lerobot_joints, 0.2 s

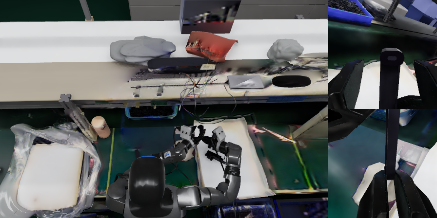R joints -15 -62 -22 7 42 47 67, 287 -256 155, 57 68 -46, 61 -73 -31, 7. L joints -71 -11 -55 23 -68 1 44, 318 -232 204, 74 -67 -9, -56 -68 47, 49. Camera -96 -29 1101, 51 -3 -86, -4 -100 1
{"right_j1.pos": -15.2, "right_j2.pos": -61.8, "right_j3.pos": -22.3, "right_j4.pos": 7.3, "right_j5.pos": 42.4, "right_j6.pos": 46.8, "right_j7.pos": 67.0, "right_grip.pos": 9, "left_j1.pos": -70.9, "left_j2.pos": -11.5, "left_j3.pos": -55.4, "left_j4.pos": 23.0, "left_j5.pos": -68.1, "left_j6.pos": 0.6, "left_j7.pos": 44.1, "left_grip.pos": 60}

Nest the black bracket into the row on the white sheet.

{"right_j1.pos": -22.1, "right_j2.pos": -65.1, "right_j3.pos": -14.3, "right_j4.pos": 23.3, "right_j5.pos": 35.5, "right_j6.pos": 36.5, "right_j7.pos": 75.8, "right_grip.pos": 0, "left_j1.pos": -70.9, "left_j2.pos": -11.5, "left_j3.pos": -55.4, "left_j4.pos": 23.0, "left_j5.pos": -68.1, "left_j6.pos": 0.6, "left_j7.pos": 44.1, "left_grip.pos": 61}
